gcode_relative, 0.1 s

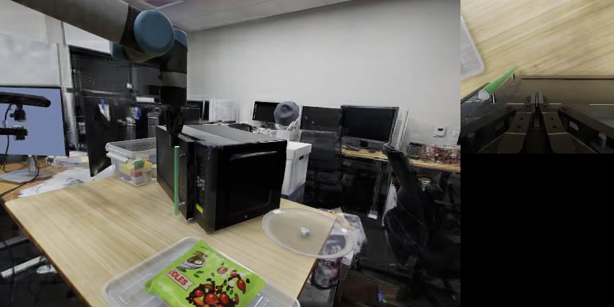R 571 -36 240, 0 0 -100, 35 94 0, 1. Camera 150 -577 371, 77 59 -23, 62 -78 6

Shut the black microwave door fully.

G91 G1 X0.0 Y0.0 Z0.0 A0.0 B0.0 C0.0 S0.0
